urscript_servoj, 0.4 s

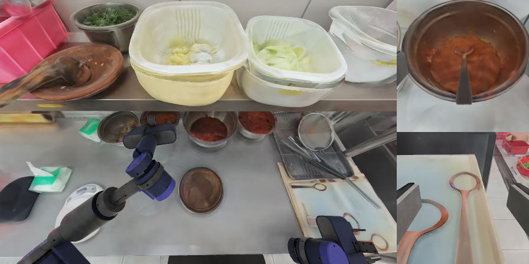R joints 98 -94 -112 -97 -76 130 88, 239 -445 74, 1 -94 -34, -100 -1 -1, 64. L joints 54 79 -49 -96 15 90 -61, 653 284 182, 79 14 -59, 16 -99 -1, 90. Camera 299 115 665, 54 -1 -84, -1 -100 1
servoj([1.7112, -1.6492, -1.9588, -1.6869, -1.3230, 2.2697, 1.5317]) # right
rq_move(74) # right
servoj([0.9404, 1.3737, -0.8525, -1.6690, 0.2652, 1.5771, -1.0660]) # left
rq_move(0) # left

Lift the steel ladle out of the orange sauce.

rq_move(72) # right
servoj([0.9252, 1.3771, -0.8824, -1.6090, 0.2087, 1.5463, -1.0680]) # left
rq_move(177) # left
